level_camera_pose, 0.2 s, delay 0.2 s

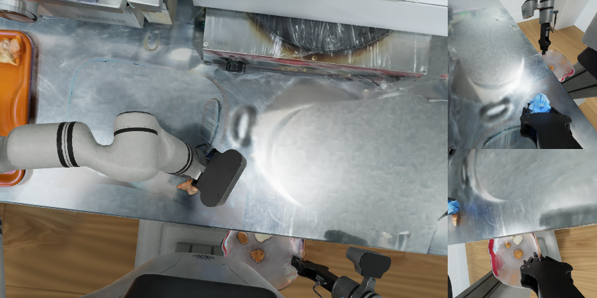R 212 869 -297, -47 87 15, 83 49 -26, 4. L 14 774 -72, 34 91 -21, -53 0 -85, 37. Camera 808, 4 100 -2, 100 -4 0
R553717176453587515583549474004 L503694232534591479447500415037

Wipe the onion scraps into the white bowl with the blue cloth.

R553717176453587515583549474000 L515694224529591472430500429000
